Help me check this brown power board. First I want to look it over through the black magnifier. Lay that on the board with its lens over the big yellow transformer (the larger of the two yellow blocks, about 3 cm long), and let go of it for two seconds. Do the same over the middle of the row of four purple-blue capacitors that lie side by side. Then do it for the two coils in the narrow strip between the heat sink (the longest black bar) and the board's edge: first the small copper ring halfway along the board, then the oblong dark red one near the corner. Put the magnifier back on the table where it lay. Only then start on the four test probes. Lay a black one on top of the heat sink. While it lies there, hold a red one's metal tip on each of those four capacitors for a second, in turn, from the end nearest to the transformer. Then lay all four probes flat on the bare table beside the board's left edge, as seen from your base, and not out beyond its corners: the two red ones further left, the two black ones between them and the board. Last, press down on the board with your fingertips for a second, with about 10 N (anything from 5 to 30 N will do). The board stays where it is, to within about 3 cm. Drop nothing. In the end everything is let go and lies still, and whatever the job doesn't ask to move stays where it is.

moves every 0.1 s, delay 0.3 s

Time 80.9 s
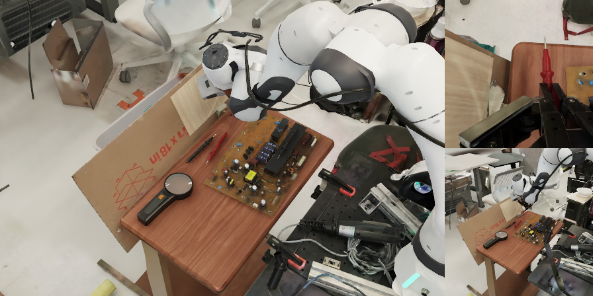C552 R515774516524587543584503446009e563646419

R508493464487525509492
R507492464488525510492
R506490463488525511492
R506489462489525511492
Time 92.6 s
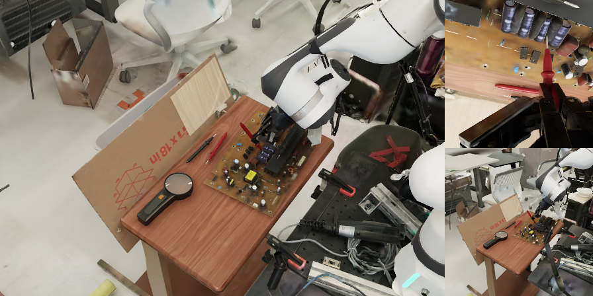C552 R522772473448585509481499402009e616637438

R498501504
R498500504
R499499504
R499499504
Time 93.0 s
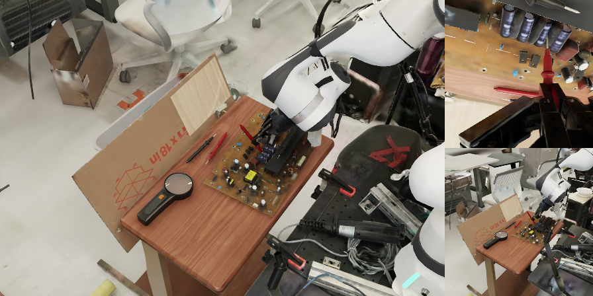C552 R523774473448585509482499402009e617639439

R499499504
R499499504
R500499504
R500499503
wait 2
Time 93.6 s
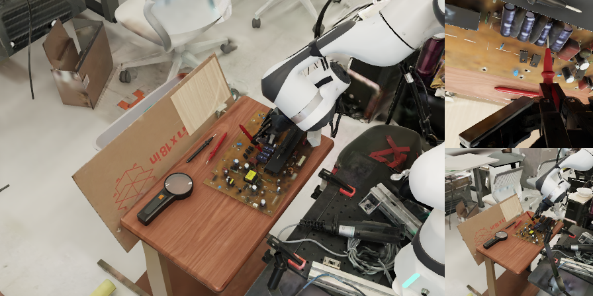C552 R522774473448585509482500402009e617640440

hold
hold
hold
hold
hold
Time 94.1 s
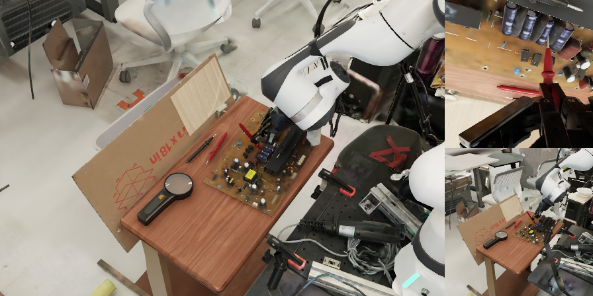C552 R522774474448585510482500402009e617640440

hold
hold
hold
hold
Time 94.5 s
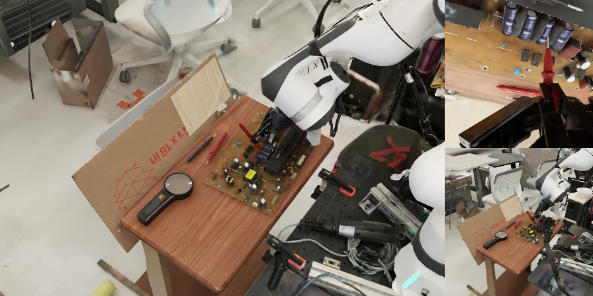C552 R522774474448585510482500402009e617640440

hold
R500494499
R500487499
R501482504
